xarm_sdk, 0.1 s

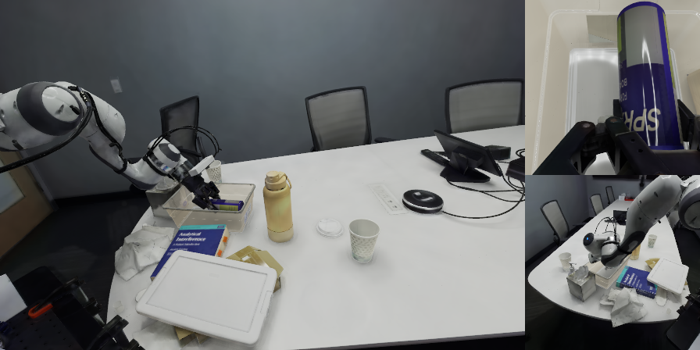R 708 108 70, 18 -61 -78, -95 -32 3, 50. Camera 141 -562 628, 71 54 -46, 56 -82 -11
arm.set_servo_cartesian([708.3, 108.1, 70.3, 177.9, -39.1, -70.2])
arm.set_gripper_position(488)

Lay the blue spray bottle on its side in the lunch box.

arm.set_servo_cartesian([715.4, 118.3, 45.7, 179.8, -38.2, -70.3])
arm.set_gripper_position(108)
